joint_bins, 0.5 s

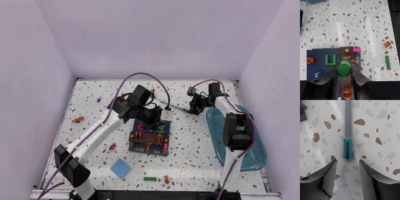R joints -1 128 96 -34 -44 -58, 494 -218 47, 30 69 -66, 91 -41 0, 41. L joints -39 99 102 -58 39 49, 266 -22 261, -6 -76 -64, -99 14 -8, 18. Camera -94 14 996, 56 1 -83, 1 -100 -1

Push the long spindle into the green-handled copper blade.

128 128 128 128 128 128 125 128 126 119 135 129 128 0
